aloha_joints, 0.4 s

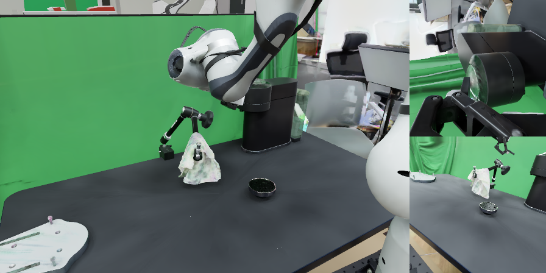R joints -9 18 21 -116 -86 109 39, 653 -88 320, 37 -86 -36, -14 33 -93, 84. Camera -146 422 561, 84 -37 -41, -41 -91 0
[-0.152, 0.307, 0.375, -2.021, -1.500, 1.902, 0.673, 1.00]

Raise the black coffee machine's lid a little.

[-0.115, 0.635, 0.301, -1.658, -1.664, 1.870, 0.634, 1.00]
